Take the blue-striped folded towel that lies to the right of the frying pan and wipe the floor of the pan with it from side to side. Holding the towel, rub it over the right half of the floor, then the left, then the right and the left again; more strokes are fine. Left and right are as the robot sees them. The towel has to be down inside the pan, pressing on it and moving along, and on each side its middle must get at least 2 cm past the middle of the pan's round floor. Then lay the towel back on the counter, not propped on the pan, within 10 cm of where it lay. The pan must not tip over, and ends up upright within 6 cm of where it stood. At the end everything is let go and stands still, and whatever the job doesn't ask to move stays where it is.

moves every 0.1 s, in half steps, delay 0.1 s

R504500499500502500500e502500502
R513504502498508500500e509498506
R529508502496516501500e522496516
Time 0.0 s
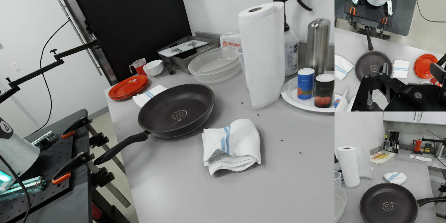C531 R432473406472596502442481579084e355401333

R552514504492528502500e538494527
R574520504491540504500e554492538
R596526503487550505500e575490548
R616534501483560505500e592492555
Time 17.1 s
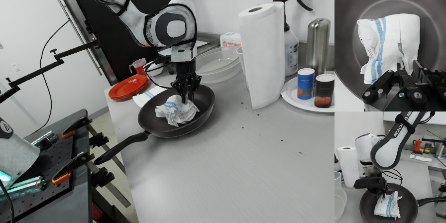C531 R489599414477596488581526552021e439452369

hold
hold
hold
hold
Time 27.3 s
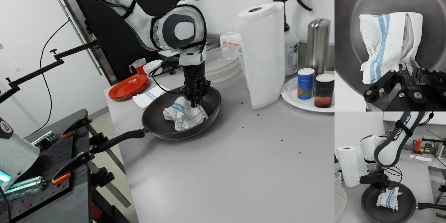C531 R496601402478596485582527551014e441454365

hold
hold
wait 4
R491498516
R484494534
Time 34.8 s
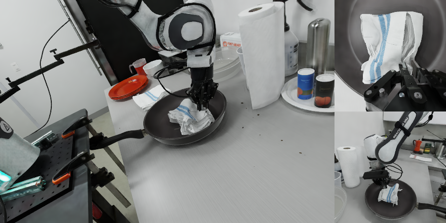C531 R500602395477596486582527550014e443455360

R500502469502492498490
R500502471502492498490
R500502471502492498490
R498500472
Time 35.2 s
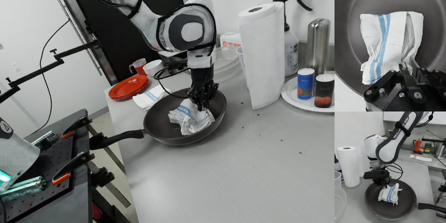C531 R501602394477596486582526551014e443455360

R498500472
R498500472
R498500472
R498500472
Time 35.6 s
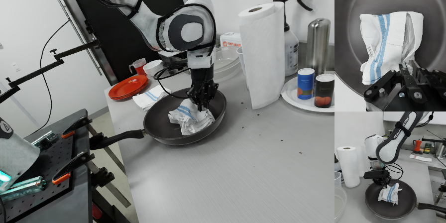C531 R501602394478597487582526552014e443455360

R494494479
R489490486
R479486508
R470484533
R460486555
R454490574
R453494581
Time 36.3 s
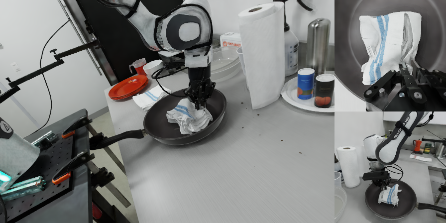C531 R497602401478597487581526553014e442455363

R457498580
R460498575
R463500573
R469500569
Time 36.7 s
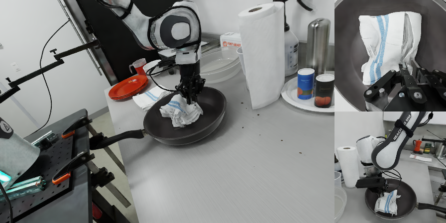C531 R491602413478597486580526554014e440455368

R471500571
R475500570
R479500567
R489494545
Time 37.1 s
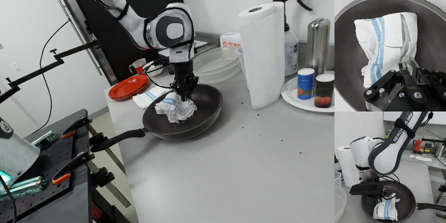C531 R487602420479597486580526554014e439455372

R496490523
R511488486
R522486457
R532486435
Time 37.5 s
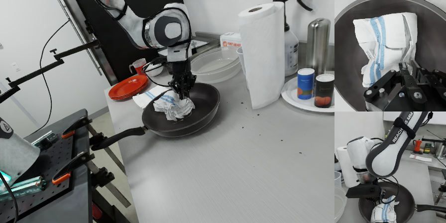C531 R486601422479597486581525554014e438455373

R536486424
R528484435
R520486439
R515486444
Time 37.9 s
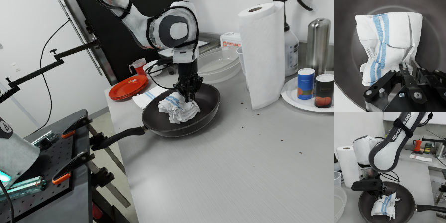C531 R491602415478597487582525552014e440455369

R512488447
R510488449
R509490451
R507490454
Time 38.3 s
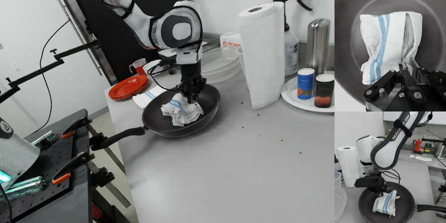C531 R494602410478597488582525552014e441455367

R505492454
R505494454
R504494458
R504496456
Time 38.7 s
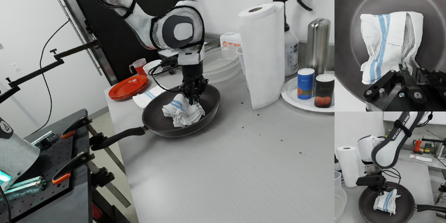C531 R494602408478597488582525552014e441455365

R506498456496496499490
R504498458496496499490
R503498463496494499490
R501498465498494498490
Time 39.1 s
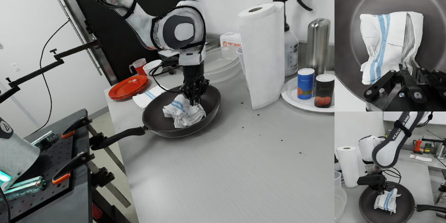C531 R495602407478597488582526551014e441455365

R502498467498494498490
R502498467498494498490
R502498467498494498490
R500498467498494498490
R500498467
R507492464
R513486463
R516484458
R515484454
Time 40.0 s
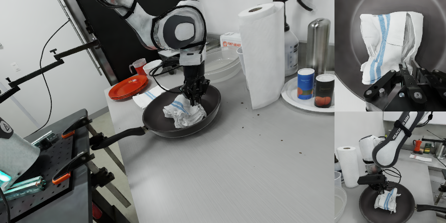C531 R496602406478597488582525552014e441455364

R514486456
R509488464
R506488470
R505492475496496499490
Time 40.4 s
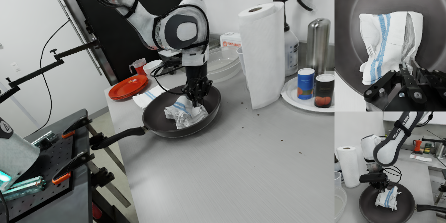C531 R497602403478597488582525552014e442455363

R504494477496496499490
R504494477496496499490
R504494477496494499490
R504494479496494499490
R502494479496494499490
R502492479
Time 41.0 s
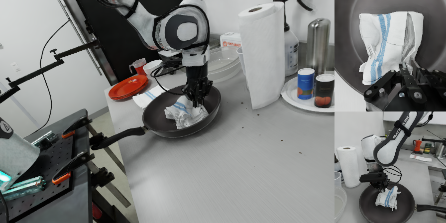C531 R497602402478597488582525552014e442455363

R500492482
R499494486
R496494493
R496494499
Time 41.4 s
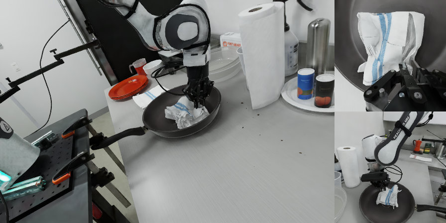C531 R498601400478597486581526553014e442455363

R496496501
R496496501
R496498503
R496498503
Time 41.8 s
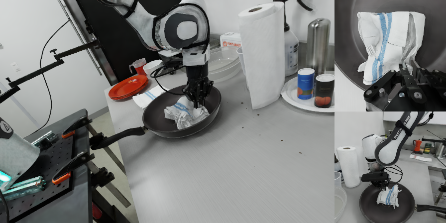C531 R498601400479597485581526553014e441454363

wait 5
R497506505
R493510507
R485510525
R478508543
R474504564
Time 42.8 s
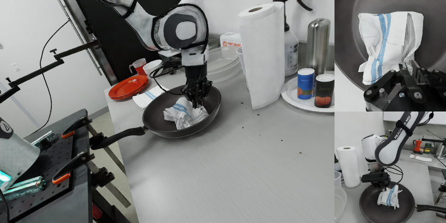C531 R497601401478596485580526554014e441454364

R471498579
R470498585
R475500578
R483502567502506500490
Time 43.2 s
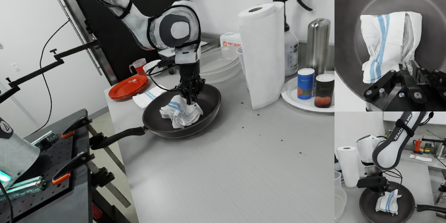C531 R491601410479596484579527555014e440454368

R491504555504506501490
R495506548504506501490
R498508543504506501490
R502508540504506501490
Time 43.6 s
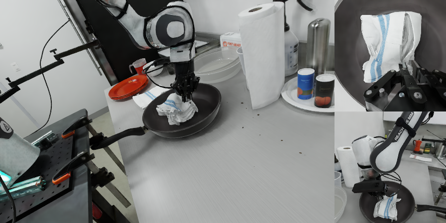C531 R488601416479596484579527555014e438454371

R502510540504506501490
R502510542504508501490
R502512542504508501490
R503512544504506501490
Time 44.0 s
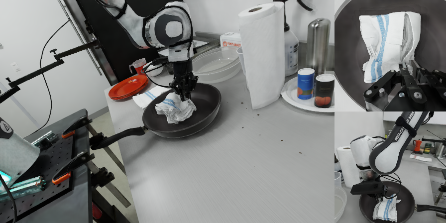C531 R487600418479596484579526555014e438454372

R505512538504506501490
R507514533502506502490
R510514529502508502490
R509514527504508501490
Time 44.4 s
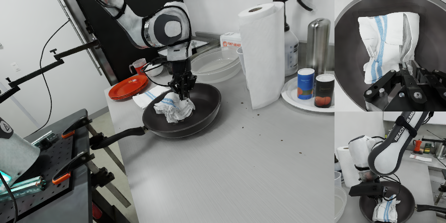C531 R486600420479596483579527555014e438454373

R511514526504506501490
R511514526504506501490
R509512525504506501490
R508510521
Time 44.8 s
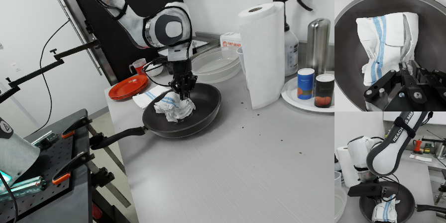C531 R486601421479596484580527554014e438455373

R505506515
R504504511
R502502510
R501502506
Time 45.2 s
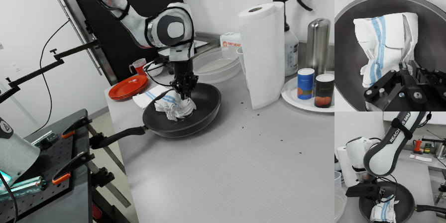C531 R487602423478596485581527553014e438457373

hold
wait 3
R496478491
R494454481
R486410462
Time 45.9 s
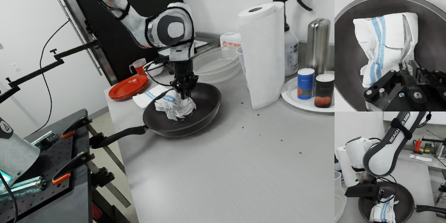C531 R487601423478596486581526553014e438455373

R478368441
R470336422
R469362425
R459358414496494503490
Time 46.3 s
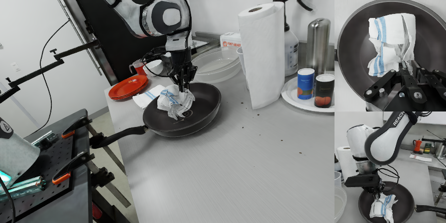C531 R489589421479597488582524551014e436447369

R455358405495494503490
R457390419495494505490
R460378410496494503490
R466374399497492505490
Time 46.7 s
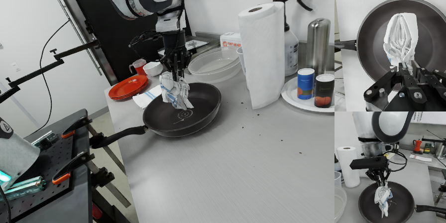C531 R487573414479597488583524551014e430433363

R471366385497492505490
R472392402496494503490
R478410398496494503490
R478428398495494503490
